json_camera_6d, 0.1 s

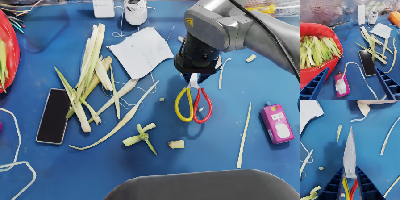R 129 -56 784, 0 42 91, 100 4 -2, 26. L -423 27 560, 26 -50 82, 95 27 -13, 101. Camera 779, 0 -35 -94
{"right": {"position": [0.129, -0.056, 0.784], "rotation": [0.043, -0.906, 0.422, 0.999, 0.040, -0.017], "gripper": 0.026}, "left": {"position": [-0.423, 0.027, 0.560], "rotation": [0.161, -0.819, -0.550, 0.953, 0.274, -0.130], "gripper": 0.101}}

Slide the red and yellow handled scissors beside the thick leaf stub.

{"right": {"position": [0.128, -0.057, 0.782], "rotation": [0.046, -0.906, 0.422, 0.999, 0.043, -0.017], "gripper": 0.000}, "left": {"position": [-0.423, 0.027, 0.560], "rotation": [0.161, -0.819, -0.550, 0.953, 0.274, -0.130], "gripper": 0.101}}
